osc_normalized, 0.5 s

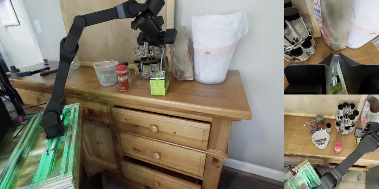R 537 97 214, 65 40 -65, 57 -82 7, 10. Camera 221 -600 344, 24 86 -45, 95 -30 -8

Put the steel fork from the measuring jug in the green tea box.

[-0.077, 0.135, -0.178, -0.228, 0.027, 0.234, 0.84]
